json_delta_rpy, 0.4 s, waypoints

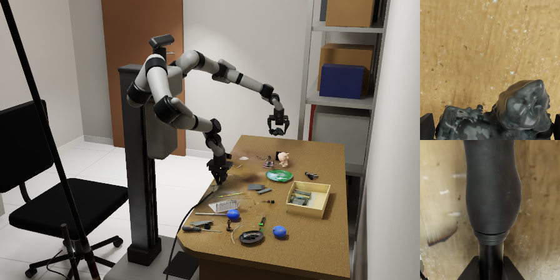R 309 -98 28, 1 -1 -100, 100 1 1, 13. L 436 500 82, 0 -1 -100, -97 -24 0, 72. Camera 851 -1642 821, -33 88 -34, 93 36 0

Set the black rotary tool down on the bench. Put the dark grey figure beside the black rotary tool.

{"right": {"position": {"x": -1.3, "y": 4.8, "z": -9.6}, "rotation": {"roll": 0.7, "pitch": 0.0, "yaw": 0.6}, "grip": 0.00}, "left": {"position": {"x": 0.2, "y": 0.0, "z": 0.0}, "grip": 0.35}}
